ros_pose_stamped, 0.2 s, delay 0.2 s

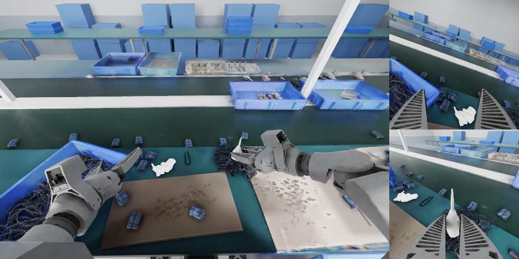R 301 -152 107, 65 51 -57, 62 -78 1, 31. L 213 260 189, 93 1 -37, 14 -94 31, 119. Base. Camera -108 23 596, 75 -1 -67, -1 -100 0
right_pose: {position: {x: 0.3005, y: -0.1518, z: 0.1074}, orientation: {x: -0.836, y: -0.295, z: -0.439, w: 0.148}}
right_gripper: {position: 0.0314}
left_pose: {position: {x: 0.2133, y: 0.2602, z: 0.1893}, orientation: {x: 0.816, y: 0.146, z: 0.552, w: 0.092}}
left_gripper: {position: 0.1190}
base: {forward: 0.0000, left: 0.0000, turn_left: 0.000}

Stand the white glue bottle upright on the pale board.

right_pose: {position: {x: 0.2681, y: -0.1962, z: 0.1013}, orientation: {x: -0.837, y: -0.291, z: -0.439, w: 0.147}}
right_gripper: {position: 0.0273}
left_pose: {position: {x: 0.2134, y: 0.2601, z: 0.1892}, orientation: {x: 0.816, y: 0.146, z: 0.551, w: 0.092}}
base: {forward: -0.0002, left: 0.0000, turn_left: 0.000}
